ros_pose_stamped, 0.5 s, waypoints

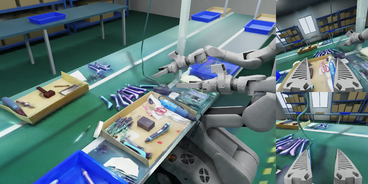R 715 -8 76, 82 20 -53, 24 -97 -1, 119. L 372 260 228, 95 0 -32, -9 -96 -28, 119. Camera -33 1182 792, 52 -67 -53, -79 -61 0
right_pose: {position: {x: 0.7152, y: -0.0081, z: 0.0758}, orientation: {x: -0.869, y: -0.103, z: -0.479, w: 0.061}}
right_gripper: {position: 0.1191}
left_pose: {position: {x: 0.3721, y: 0.2603, z: 0.2285}, orientation: {x: -0.804, y: 0.119, z: -0.576, w: 0.088}}
left_gripper: {position: 0.1192}

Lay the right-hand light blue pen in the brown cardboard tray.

right_pose: {position: {x: 0.7163, y: -0.0081, z: 0.0437}, orientation: {x: -0.857, y: -0.119, z: -0.497, w: 0.068}}
